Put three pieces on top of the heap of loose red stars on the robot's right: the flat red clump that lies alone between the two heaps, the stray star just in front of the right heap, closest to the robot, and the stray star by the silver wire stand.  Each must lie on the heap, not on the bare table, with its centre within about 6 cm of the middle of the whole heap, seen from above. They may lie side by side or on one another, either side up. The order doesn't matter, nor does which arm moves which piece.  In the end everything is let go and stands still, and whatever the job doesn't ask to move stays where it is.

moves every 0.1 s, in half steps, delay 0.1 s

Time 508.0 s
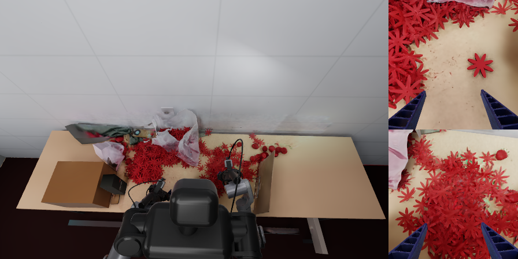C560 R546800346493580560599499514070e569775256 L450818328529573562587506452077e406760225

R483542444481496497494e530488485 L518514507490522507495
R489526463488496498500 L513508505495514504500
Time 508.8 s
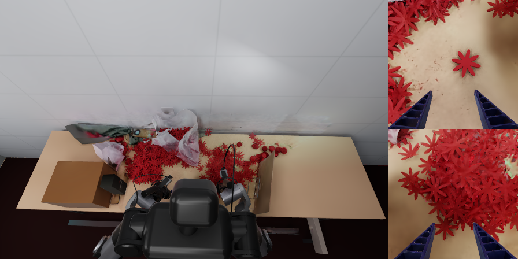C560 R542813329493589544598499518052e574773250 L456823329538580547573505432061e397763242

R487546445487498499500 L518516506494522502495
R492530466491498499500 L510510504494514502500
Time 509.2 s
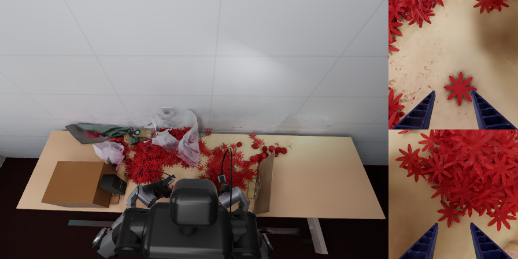C560 R540820321493592538598500519047e574772244 L459825330543582538564502423053e395764250

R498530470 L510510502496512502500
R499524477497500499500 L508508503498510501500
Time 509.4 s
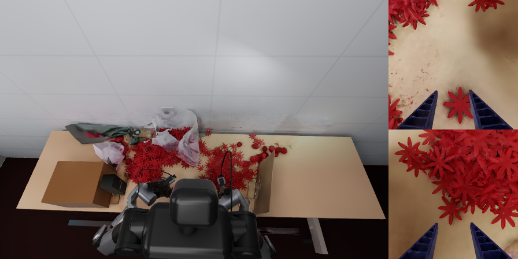C560 R539823319492592538598500519047e575770242 L461826330545582535560501420047e394764253

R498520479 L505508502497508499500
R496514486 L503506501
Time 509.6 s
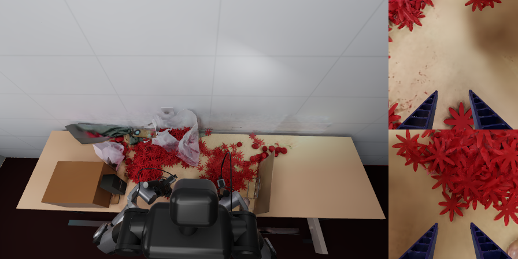C560 R539826316493592537598500519047e575770239 L462827330546583532557500418047e394764255

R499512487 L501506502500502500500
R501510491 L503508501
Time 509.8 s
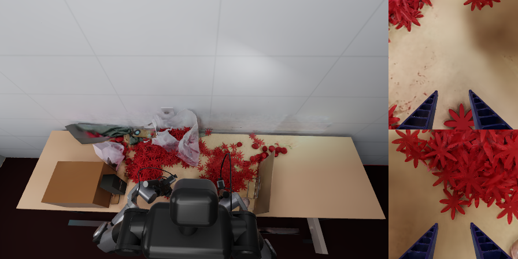C560 R539827315493592537598500519047e575769238 L461828330546583532557500418047e394764255

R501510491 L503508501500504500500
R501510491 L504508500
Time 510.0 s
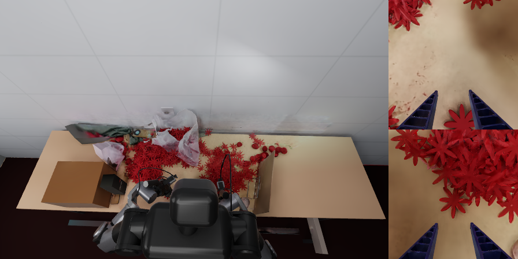C560 R539828314493593537598500519047e575769237 L462829330547583531556500417047e394764256

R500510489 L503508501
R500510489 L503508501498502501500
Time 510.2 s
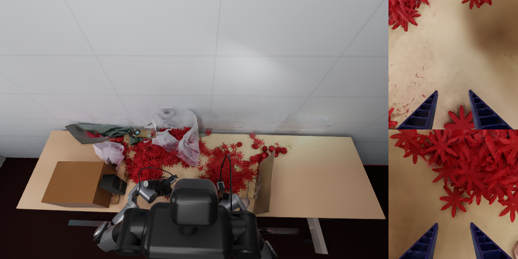C560 R539829313493593537598500519047e575768236 L462829330547583531555500417047e394764256

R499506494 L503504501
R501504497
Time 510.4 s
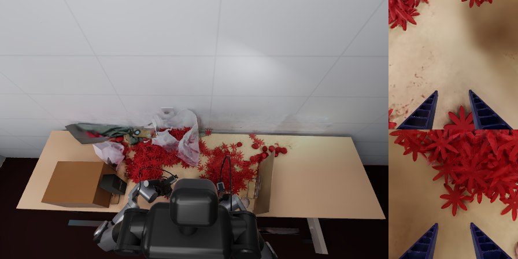C560 R539829313493593537598500519047e575768235 L462830330547583530555500416047e394764257

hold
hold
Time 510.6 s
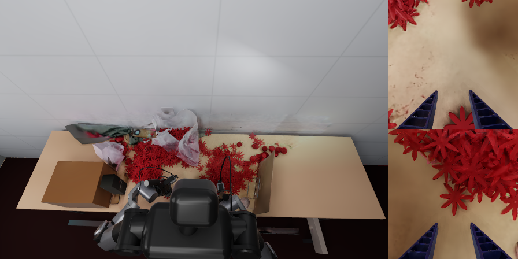C560 R539830313493593537598500519047e575768235 L462830330547583530555500416047e393764256

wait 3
R501506502496502500493 L483502486500500500491
R499510503494504501493 L469502472500498500491
R497512508496506500489 L452504459499496503482
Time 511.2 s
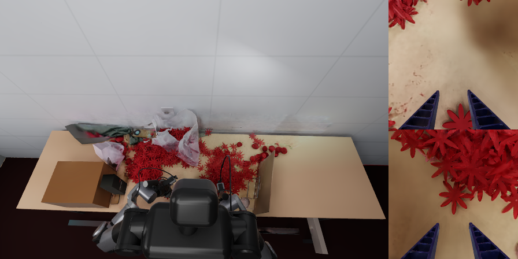C560 R539831312493593535598500518042e575769236 L460830328547583530555499416041e392763255

R499514507493506499492 L449504452501496502486
R499510507495504498500 L457504460501498502493
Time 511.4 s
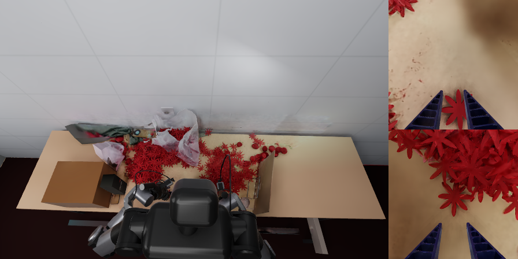C560 R539832313494594533599500516035e573770238 L455831324546583531556500417029e390759250

R499512507496506500488 L464508466498498501490
R500516504491506499489 L469510472500498500491
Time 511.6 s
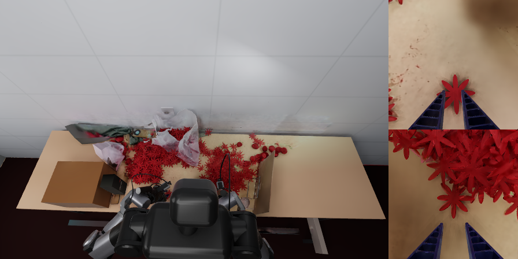C560 R539833314496595531599500515030e572771240 L451831320546583531556500417023e388756245

R499514507491506499495 L469512474499498503495
R499506509 L480506484
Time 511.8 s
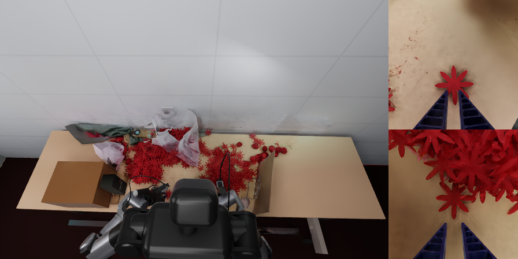C560 R539835314497596528599500512022e571772242 L448833316545584531557500418017e386753242

R500510504498504501495 L490510491
R500514504497504499495 L492516492
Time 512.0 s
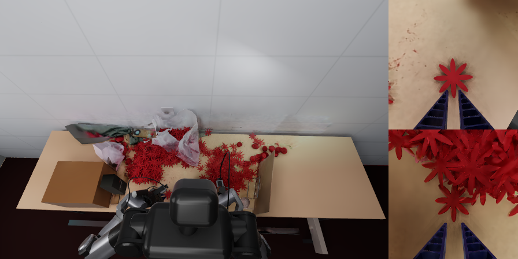C560 R539836314497596527599500511020e570773243 L447833316545584531557500418017e386752241

R500510504 L492514492
R499508503e509500511 L497512497
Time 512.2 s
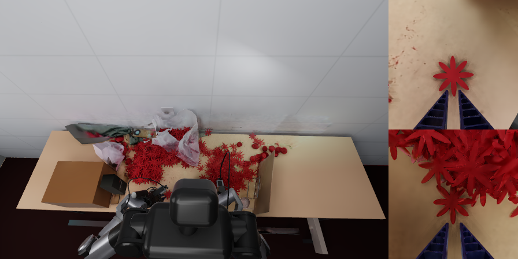C560 R539837315498596526600500510018e570773244 L446835315545584531557500418017e386752241

R496508502498502501500e509500511 L499512498
R499508503 L499512498
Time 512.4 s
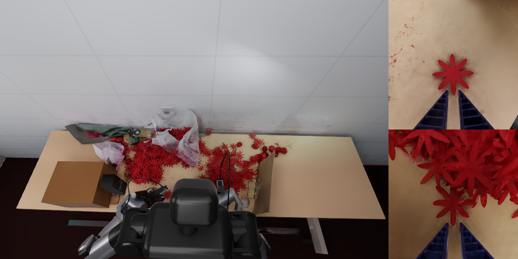C560 R539838315498597526600500509018e571773244 L446836315545584531557500418017e386752241

R498506501 L499512503
R496506502 L499512503
